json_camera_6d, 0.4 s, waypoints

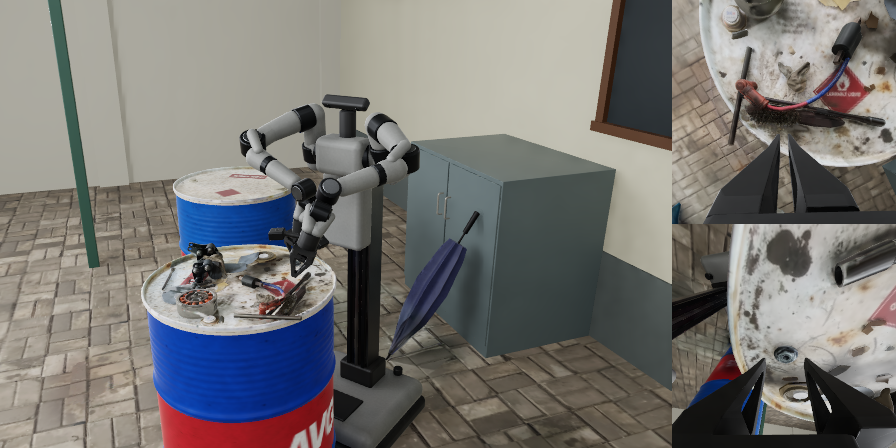R -124 104 2000, -10 89 45, -66 28 -70, 46. L -115 138 1687, -37 85 37, 11 -35 93, 9. Base. Camera 824, 0 -94 -34
{"right": {"position": [-0.124, 0.104, 2.000], "rotation": [0.748, 0.364, -0.556, -0.657, 0.281, -0.700], "gripper": 0.046}, "left": {"position": [-0.115, 0.138, 1.687], "rotation": [-0.923, -0.383, -0.031, 0.114, -0.350, 0.930], "gripper": 0.009}, "base": [0.000, 0.000, 0.000]}

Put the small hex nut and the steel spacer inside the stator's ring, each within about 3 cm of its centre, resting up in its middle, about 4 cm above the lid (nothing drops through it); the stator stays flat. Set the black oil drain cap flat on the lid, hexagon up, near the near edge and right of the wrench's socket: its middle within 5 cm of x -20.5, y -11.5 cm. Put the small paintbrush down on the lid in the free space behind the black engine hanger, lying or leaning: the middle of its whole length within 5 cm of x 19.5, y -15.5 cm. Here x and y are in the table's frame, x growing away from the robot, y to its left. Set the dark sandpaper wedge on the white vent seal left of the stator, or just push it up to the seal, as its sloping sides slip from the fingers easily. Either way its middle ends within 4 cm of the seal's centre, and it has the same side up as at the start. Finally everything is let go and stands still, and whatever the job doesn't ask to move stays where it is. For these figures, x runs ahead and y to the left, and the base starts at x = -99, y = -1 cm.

{"right": {"position": [-0.159, 0.043, 1.996], "rotation": [0.650, 0.273, -0.709, -0.760, 0.211, -0.615], "gripper": 0.048}, "left": {"position": [-0.115, 0.138, 1.687], "rotation": [-0.924, -0.382, -0.031, 0.113, -0.350, 0.930], "gripper": 0.009}, "base": [0.000, 0.000, 0.001]}
